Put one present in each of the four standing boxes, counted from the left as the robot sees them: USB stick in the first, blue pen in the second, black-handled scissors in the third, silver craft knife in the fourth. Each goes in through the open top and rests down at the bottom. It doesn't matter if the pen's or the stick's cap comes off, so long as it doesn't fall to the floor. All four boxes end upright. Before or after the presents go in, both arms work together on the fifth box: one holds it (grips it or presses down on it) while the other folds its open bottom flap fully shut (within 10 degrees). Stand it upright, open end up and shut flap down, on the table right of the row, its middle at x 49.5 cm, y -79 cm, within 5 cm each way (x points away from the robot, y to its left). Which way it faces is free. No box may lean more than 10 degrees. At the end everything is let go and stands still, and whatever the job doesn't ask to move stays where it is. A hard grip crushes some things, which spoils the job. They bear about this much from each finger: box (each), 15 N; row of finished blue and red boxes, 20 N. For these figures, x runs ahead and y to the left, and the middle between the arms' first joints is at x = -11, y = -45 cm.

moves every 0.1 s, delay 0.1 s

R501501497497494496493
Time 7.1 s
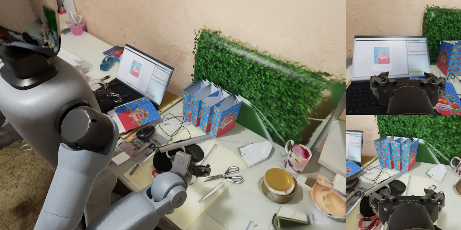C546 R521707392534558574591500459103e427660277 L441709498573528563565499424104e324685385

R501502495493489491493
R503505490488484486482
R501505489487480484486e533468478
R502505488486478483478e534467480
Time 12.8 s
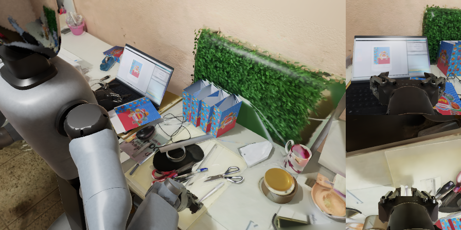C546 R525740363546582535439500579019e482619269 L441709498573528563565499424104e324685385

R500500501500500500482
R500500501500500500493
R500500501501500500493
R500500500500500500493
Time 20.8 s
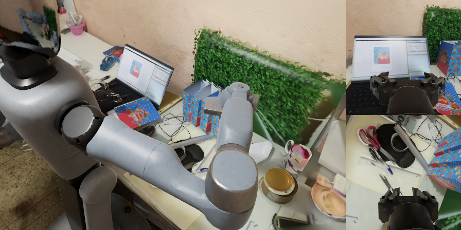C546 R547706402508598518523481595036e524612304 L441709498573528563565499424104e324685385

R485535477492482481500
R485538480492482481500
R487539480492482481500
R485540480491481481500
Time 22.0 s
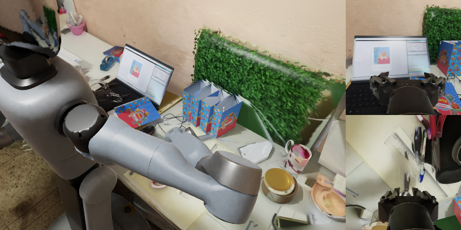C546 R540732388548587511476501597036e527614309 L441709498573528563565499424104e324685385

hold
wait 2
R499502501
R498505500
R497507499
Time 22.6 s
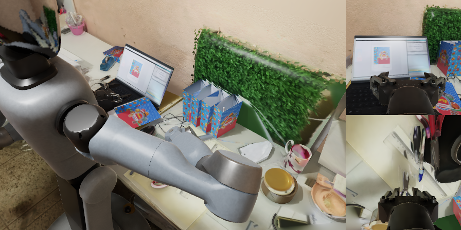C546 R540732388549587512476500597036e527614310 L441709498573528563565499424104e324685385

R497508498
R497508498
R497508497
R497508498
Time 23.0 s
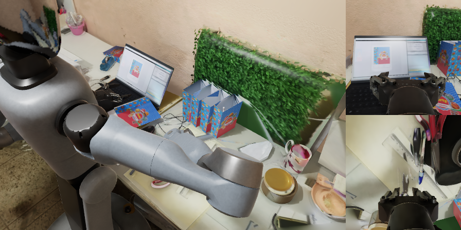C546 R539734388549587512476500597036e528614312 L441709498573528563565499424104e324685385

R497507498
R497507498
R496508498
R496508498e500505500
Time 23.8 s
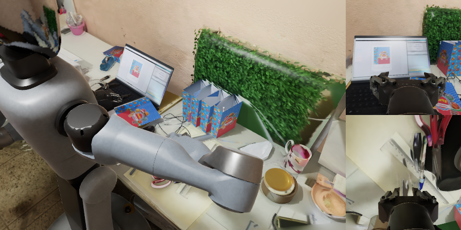C546 R538739388548587512475500597036e530616315 L441709498573528563565499424104e324685385

R499507498
R499507498
R499508498
R500500500
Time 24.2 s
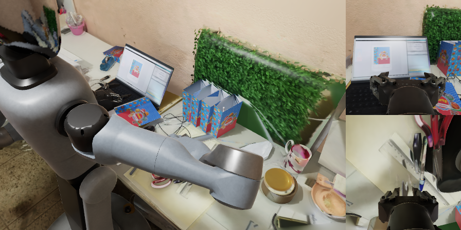C546 R538740389549586513476499597037e530616316 L441709498573528563565499424104e324685385

R500500500500500500500
hold
hold
R498502499500500500464
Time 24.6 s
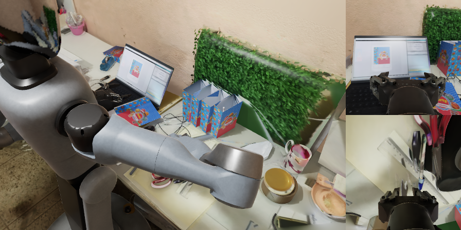C546 R538740389549586513476499597037e530617317 L441709498573528563565499424104e324685385

R498502499500500500463
R499501499500500501476
R499501499500500501481
R499500499500500500481
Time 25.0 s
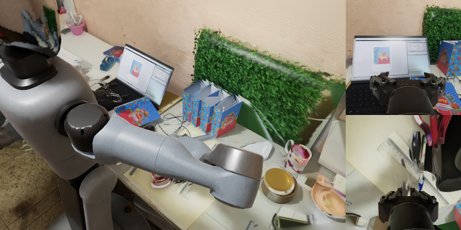C546 R538740389549586513476499597021e531617317 L441709498573528563565499424104e324685385

R499500499499500500481
hold
hold
hold
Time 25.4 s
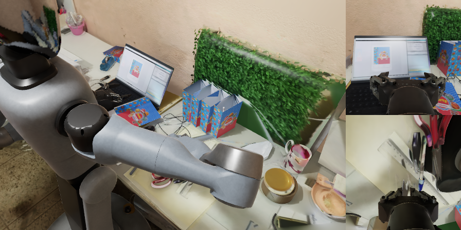C546 R538740389549586513476499597021e530616315 L441709498573528563565499424104e324685385

hold
R504489500
R507479501
R511462509503503501490
R511452516505505503490
R510442528509509508490
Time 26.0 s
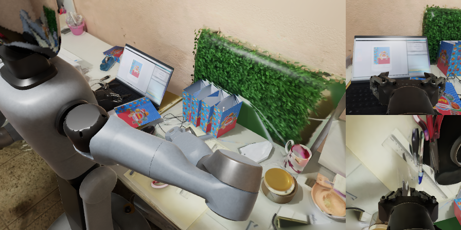C546 R540728390546588512479498598021e526614308 L441709498573528563565499424104e324685385

R508438535512513513490
R511434540514515513490
R512435539514517513490
R512435539513517514490
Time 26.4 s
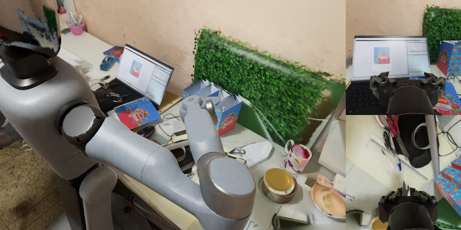C546 R540704404527594519503480598021e523612302 L441709498573528563565499424104e324685385

R513435539513517514490
R514435539513517513490
R512436537513517514490
R511441540512516516490
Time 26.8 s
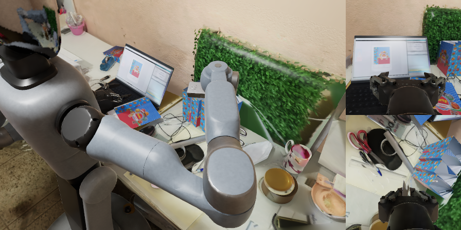C546 R542679419511594531532467589021e525608307 L441709498573528563565499424104e324685385

R511447542511516517490
R510457547509515519490
R510464551508513521490
R510476556506511523490e514481547
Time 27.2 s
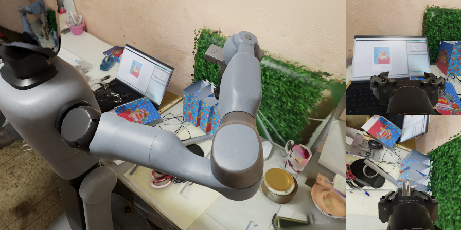C546 R542661439490589544557470576021e529602319 L441709498573528563565499424104e324685385

R510484559505511524490e513485552
R510491561504510525490
R509494563505509527490
R509497552504507522490
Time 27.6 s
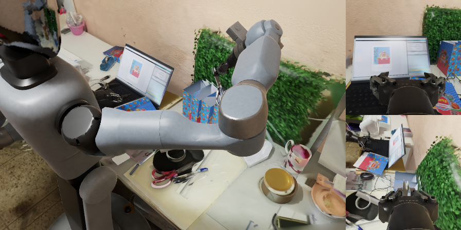C546 R542655465463576553574490566021e534599340 L441709498573528563565499424104e324685385

R511499540502506516490
R508498521501503508490
R506499506
R503498500
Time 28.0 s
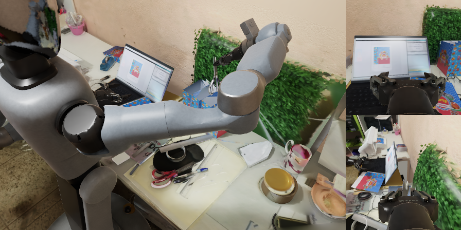C546 R544655475455569556578500563021e536602353 L441709498573528563565499424104e324685385

R501499500
hold
R501508499
R502516498
R502531496
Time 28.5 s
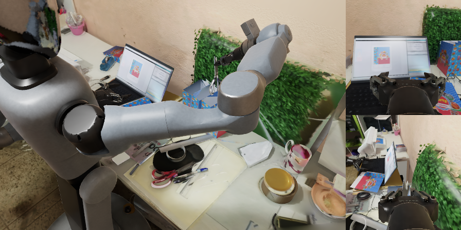C546 R545657475455569556578499563021e536603353 L441709498573528563565499424104e324685385

R503540496
R502549495
R503551495
R503550494
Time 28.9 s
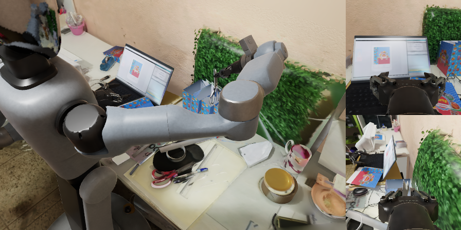C546 R545675474455569557577499563021e537609353 L441709498573528563565499424104e324685385

R504547494500501501490
R503541496
R503538496
R502529498
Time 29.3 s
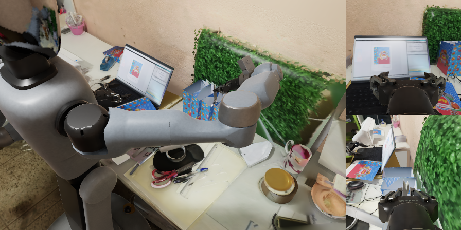C546 R547691472454568557578499563021e537616354 L441709498573528563565499424104e324685385

R502525498
R502518498
R501514498
R501508500
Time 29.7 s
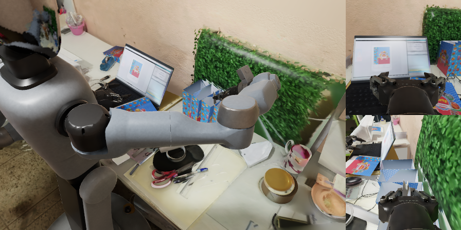C546 R547699471454568557578500563021e537619355 L441709498573528563565499424104e324685385

R500505500
R500502500499500500514
R500501500499500500514e500495502
R500501500500500500512
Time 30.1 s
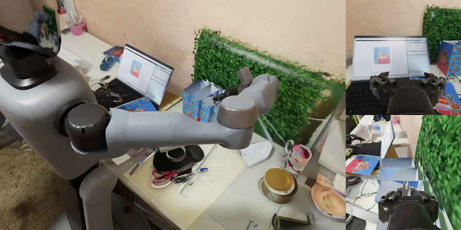C546 R547700471454568557578500563031e537620355 L441709498573528563565499424104e324685385

hold
hold
hold
hold
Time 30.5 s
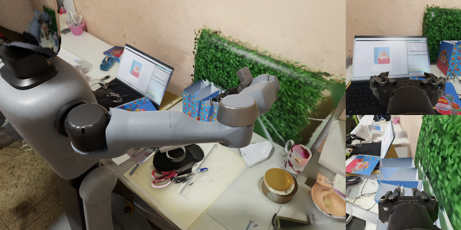C546 R547700472454568557578500563034e537619356 L441709498573528563565499424104e324685385

hold
hold
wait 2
R503491496 L491501511498501503494
R507482491 L482501522495502505494
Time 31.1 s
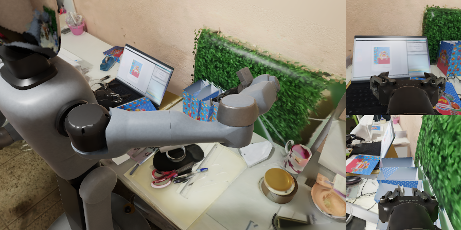C546 R547699471454568557578500563034e537618354 L440710499573531561565499424102e322685389

R511472484500500499500 L471497537494503507487e475500548
R511468480499499499500 L466497544492504509490e470497560
R505475468498493497500 L463499548493504511485
R498485458498487495500 L463500548492504511490
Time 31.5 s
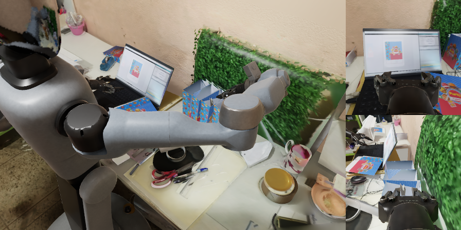C546 R551688462453570554575499566034e537613348 L427710515571546553560497420087e313682408

R490497444497482493500 L461501548491503511485
R485504436496478492500 L460500550492503510489e456448577
R481510434495476492500 L459504549492503511485
R481513437495475492500 L457507549491503512489
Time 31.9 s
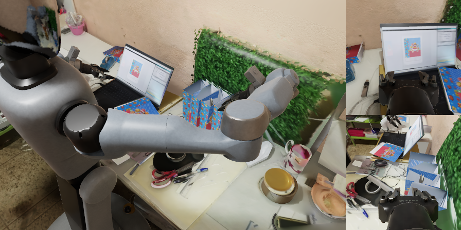C546 R545690433448579531547496588034e536609337 L411710536566564539555495417068e301663439

R481522443496474491500e496489483 L458506547490503512485e484430563
R482531448496475491500e496489489 L456506550491503512489e494431559
R483542455494474491500 L457506549491503511485
R484550460494474491500 L455506549490502512490
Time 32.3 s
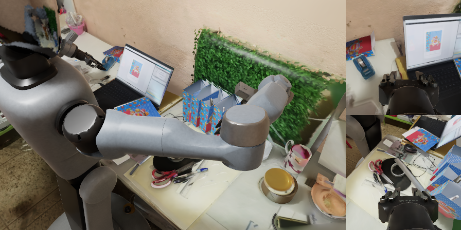C546 R541702414452587510516497599034e535607333 L398711551558577527551492414052e299639461

R483559467495473491500 L462504542491500512487
R483565468494473492500 L467502537492498513492
R484554475495478494500e504507519 L477505521492496514492
R487541481496483496500e503506515 L481507512494494516495e533454528
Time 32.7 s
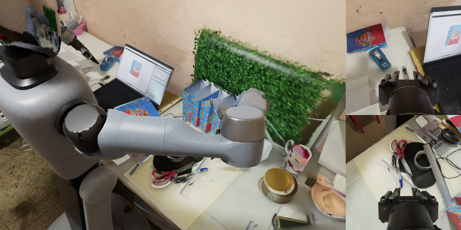C546 R535726401464593489480504598034e536610336 L387711565544588517554490416040e310612480

R494521490498491498500 L494511494493491516500e536456522
R495507497 L505508486494489517500
L510508480494491517500
L509512477494491516500e566454519
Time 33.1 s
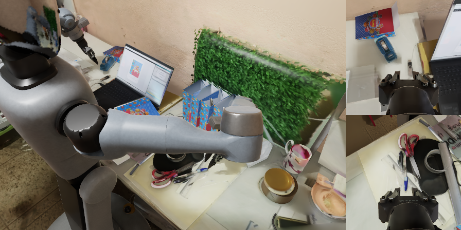C546 R534731399467593485473506596034e536611339 L389713561521597514568496427037e327593489

L502521483496494512500e553475515
L501527490498498507500
L496528494498498503500
L499521499e524500508
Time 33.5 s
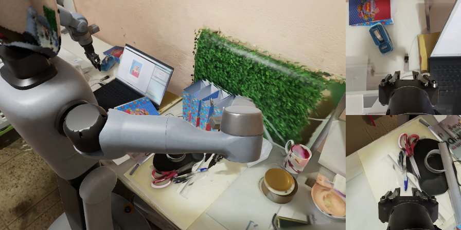C546 R534731399467593485473506596034e536611339 L389723556509599510572500431037e344585495

L500509502e520495504
L497503501
hold
hold
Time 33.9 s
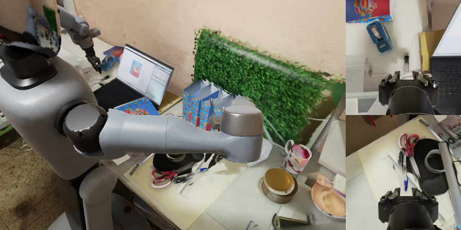C546 R534731399467593484472506596034e536611339 L389725556509599510573501431037e349585497

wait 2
L503507502
L505514504
R499506499499504500500 L508520505e528507509
R499511498499508500500 L509523507501501500500e534509510
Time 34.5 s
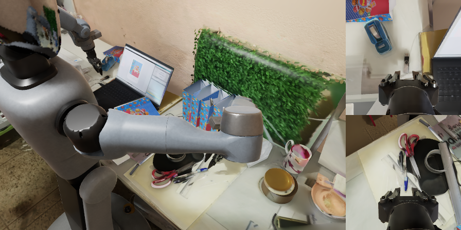C546 R534731399467593485474507596034e536612339 L392730558510599510573500432037e353588498

R500515497499506500500 L504521506
R501516498 L499518502
R501514499 L501513502
R500511500 L503510502e517504503
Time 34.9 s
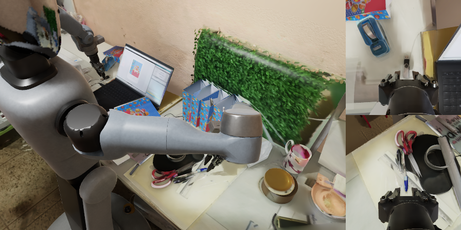C546 R533737398466593486479507598034e537613340 L392738559509599511572501431037e361591501

R501507500 L502506502e518501502
R501505500 L500504501
R501502500 L498502501
L500501500
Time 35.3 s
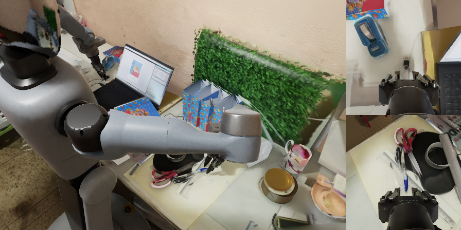C546 R533739398466593486479507598034e537615341 L393740559509599511572501431037e365592502

R501500500500500499467 L501500501500500500463
R501500500500500499467 L501500500500500500463
R500500501500500500478 L501500500500500500475
R501500501500500500488 L501500500500500500483
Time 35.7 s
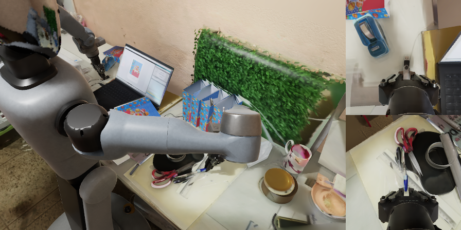C546 R533739398466593486479508597014e537615341 L393740559509599511572501431018e365592502

R501500501500500500488 L501500500500500500483
R500500501500500500488 L500500500500500500483
R500488500 L500494500
R500477500 L500489500
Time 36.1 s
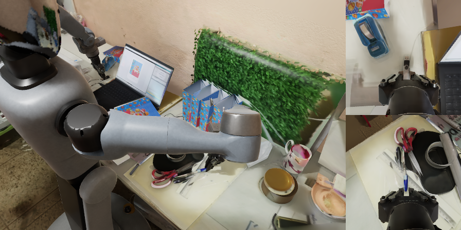C546 R533738398466593485479508597014e536613340 L393739559509599511572501431018e365591502

R500464506504498498490 L500483500e506485495
R499457511506496496490 L499480499e507482494
R496452521512490491490 L500478500
R493453529517485488490 L500478499
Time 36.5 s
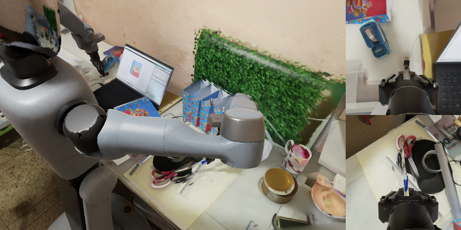C546 R534720403476597494470499595014e534608329 L393731560509599511572501431018e366584499

R488452533519483487490 L500478498
R488452534519483486490 L500478499e508482492
R488451534520483487490 L500478499e511481492
R488452533519483487490 L500478500
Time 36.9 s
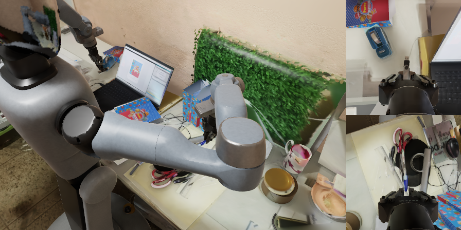C546 R532703415493599514449484585014e530606318 L393723560509599511572501431018e367579497

R489453532519483486490 L499483499
R488452533519482486490 L499487499
R489452531519483486490 L499493498e514492496
R490452532519483486490 L499497499e519494497
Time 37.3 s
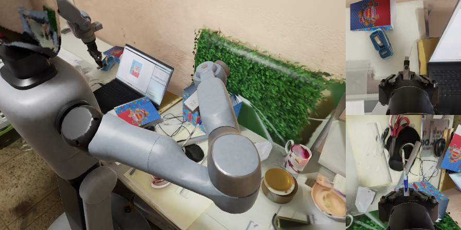C546 R529684429507591541426477564014e526608309 L393717560509599511572501431018e368575494

R490453531519483487490 L498500499
R491453531519483487490 L497502498
R493458531517482488490
R494463531516481489490 Le514499499
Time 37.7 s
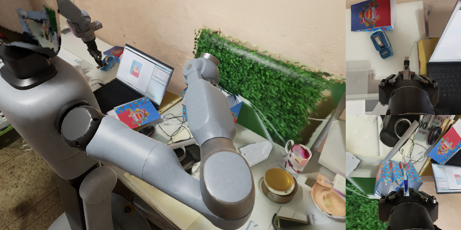C546 R525665443509575566409480535014e523610304 L393717560509599511572501431018e373574494

R499471532514481490490 Le517499499
R502478533511480492490
R505484535509478494490
R510488536508477495490e514478530
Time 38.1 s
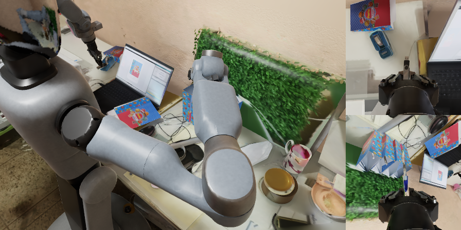C546 R523654457493561579401489500014e526608309 L393717559509599511572501431018e376573493

R514497537505476495490e516473543 Le514499499
R518500537503475495490 Le516499498
R520502539502474496490
R523506538501475496490
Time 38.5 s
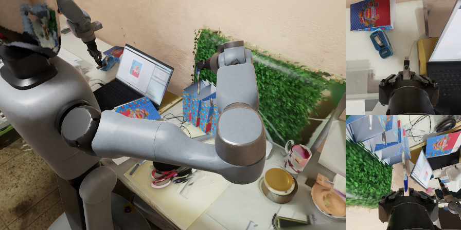C546 R525653472465557574409496460014e532600328 L393717559509599511572501431018e378573493

R521505532501480496490
R519504526501486497490
R513502514501493498490 Le512500499
R509501506 Le510500499
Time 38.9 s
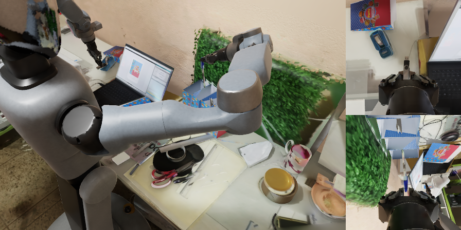C546 R530654482451558565420500440014e535597349 L393717559509599511572501431018e379573493

R504500500
hold
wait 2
R500509499
R501517499
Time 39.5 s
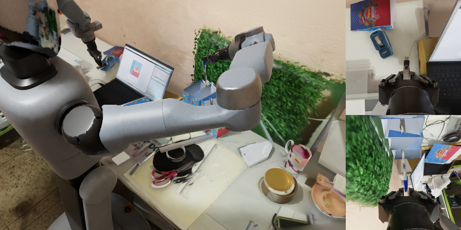C546 R531655482451558565420501440014e535598351 L393717559509599511572501431018e381573493

R502530497
R503539496500501501490
R504547494
R504549494499501500490
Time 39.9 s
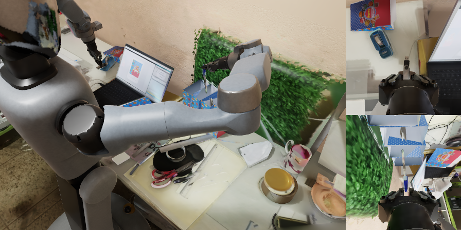C546 R532671481451557566420501440014e536603351 L393717559509599511572501431018e381573493

R504547495
R503545495499501500490
R503541496
R502536496
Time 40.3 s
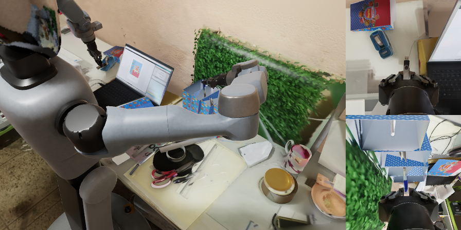C546 R533687479452558566419500441014e537609353 L393717559509599511572501431018e381573493

R503528498e500506508
R502524498500501500490e500504507
R502517499
R501513498
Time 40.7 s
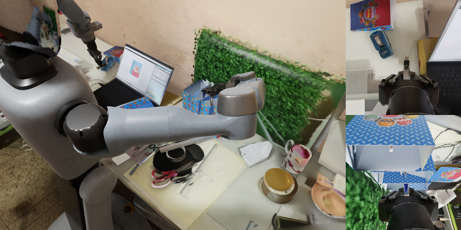C546 R534696478452558566419501441014e537612355 L393717559509599511572501431018e381573493

R501507500
R501504500
R500502500500500500514
R500502500500500500514
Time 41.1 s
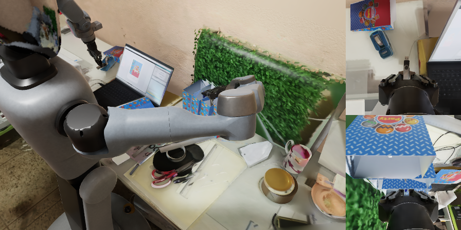C546 R534698478452557567419501441015e537613356 L393717559509599511572501431018e381573493

R500501501500501500511
hold
hold
hold
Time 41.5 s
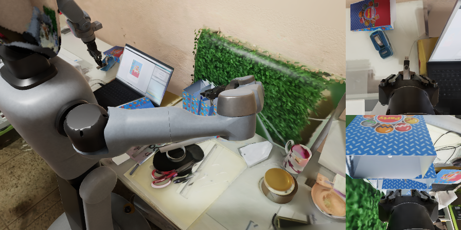C546 R534698479453557567419501442026e537613356 L393717559509599511572501431018e381573493

hold
hold
hold
hold
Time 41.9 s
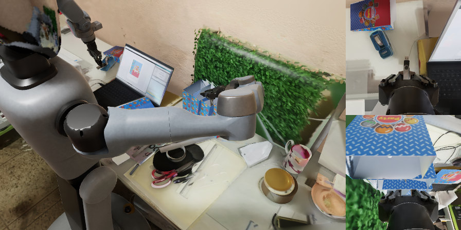C546 R534698479453557567419501442026e537612355 L393717559509599511572501431018e381572492

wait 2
R504492494 L500489500
R508484489 L501478499
R511473486500499500500 L514468488501508496490
R510468484 L527464475501515492490
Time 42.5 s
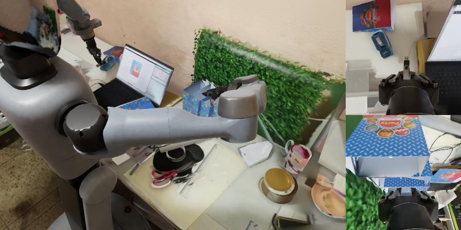C546 R537693474452558566419499442026e537610351 L395710558511599511569500427018e379568489

R502464487500498499500 L536465463500518488490
R493465489499497498500 L541466458500521487490
R479464494498494497507 L542467455500522487490
R473464497497493497507 L543467456500522487490e467482482
